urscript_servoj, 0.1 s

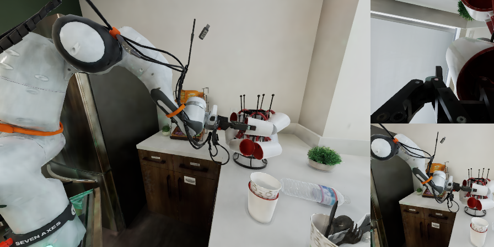R joints -17 25 12 -106 -121 125 127, 759 -224 263, 63 -76 -15, 75 65 -15, 35. Camera 194 -479 446, 56 79 -26, 81 -59 -5
servoj([-0.3008, 0.4422, 0.2142, -1.8569, -2.1136, 2.1892, 2.2119])
rq_move(153)

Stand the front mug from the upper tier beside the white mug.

servoj([-0.3112, 0.4387, 0.2148, -1.8551, -2.1118, 2.2195, 2.1945])
